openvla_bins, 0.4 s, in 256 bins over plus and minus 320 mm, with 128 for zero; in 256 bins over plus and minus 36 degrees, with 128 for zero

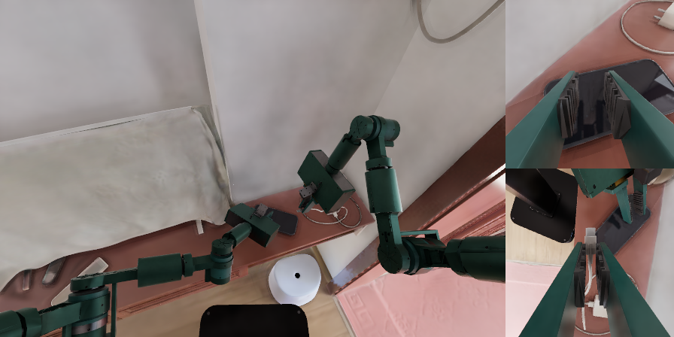R 158 117 726, -27 70 66, -40 -71 58, 10. L 50 157 857, 42 -12 90, 83 44 -33, 23. Base. Camera 832, -1 -61 -79

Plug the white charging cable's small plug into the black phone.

135 140 147 126 187 156 0 128 128 128 128 128 128 68 128 128 128
